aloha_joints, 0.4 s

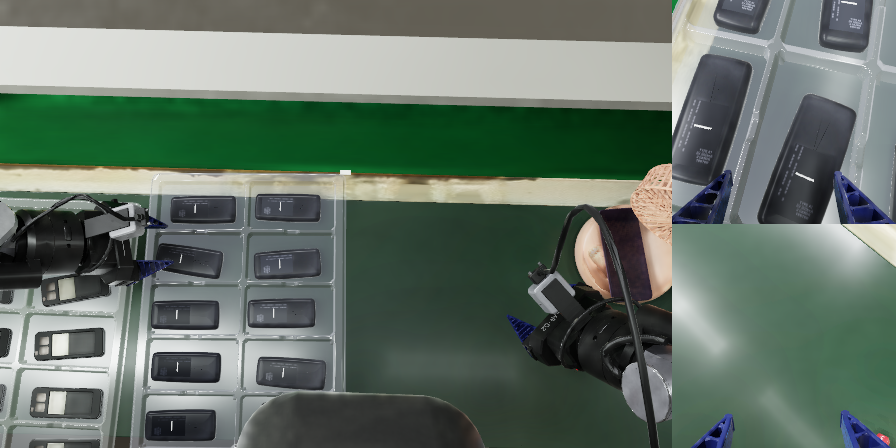R joints 19 -50 -8 -125 -69 62 -127, 279 -284 114, 41 44 -80, 72 -69 0, 57. L joints -44 74 -73 -74 -29 -44 19, 363 262 75, 16 -69 -70, -97 -24 0, 57. Camera 154 -9 1125, 23 1 -97, 2 -100 0
[-0.766, 1.291, -1.276, -1.298, -0.513, -0.766, 0.329, 0.55, 0.331, -0.879, -0.137, -2.174, -1.206, 1.074, -2.219, 0.55]

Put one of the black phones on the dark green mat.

[-0.875, 1.249, -1.349, -1.239, -0.634, -0.844, 0.307, 0.55, 0.409, -0.962, -0.189, -2.170, -1.318, 1.116, -2.389, 0.55]
